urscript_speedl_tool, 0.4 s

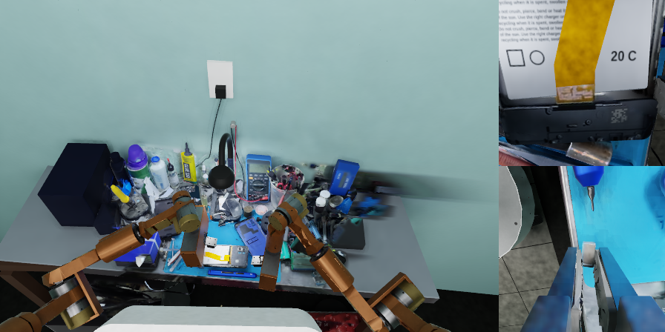R 77 921 410, -1 100 -2, 20 2 98, 5. L -129 922 478, 10 100 0, -5 0 -100, 75. Camera 960, 1 73 68, 100 -2 0

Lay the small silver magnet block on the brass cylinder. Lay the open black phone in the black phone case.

speedl(in_tool([0.074, 0.113, -0.053, -0.19, 0.03, -0.56]), a=5) # right
rq_move(255) # right
speedl(in_tool([-0.019, -0.004, -0.026, 0.06, 0.00, -0.63]), a=5) # left
rq_move(104) # left
